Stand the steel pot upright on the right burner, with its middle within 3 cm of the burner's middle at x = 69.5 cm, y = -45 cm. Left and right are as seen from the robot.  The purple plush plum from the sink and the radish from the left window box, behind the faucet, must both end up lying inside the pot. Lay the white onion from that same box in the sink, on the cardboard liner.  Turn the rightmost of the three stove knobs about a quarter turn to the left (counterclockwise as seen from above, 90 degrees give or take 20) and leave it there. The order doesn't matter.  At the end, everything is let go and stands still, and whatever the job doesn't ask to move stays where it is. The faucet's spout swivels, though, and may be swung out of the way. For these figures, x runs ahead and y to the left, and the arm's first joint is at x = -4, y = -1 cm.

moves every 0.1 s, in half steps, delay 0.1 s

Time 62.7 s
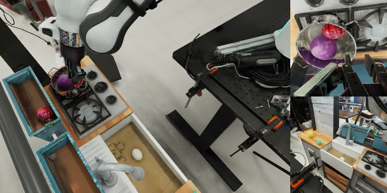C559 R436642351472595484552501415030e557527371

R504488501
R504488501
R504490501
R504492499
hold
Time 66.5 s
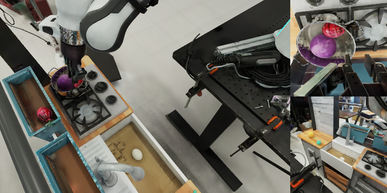C559 R436640351472594483554501416030e558525372

done
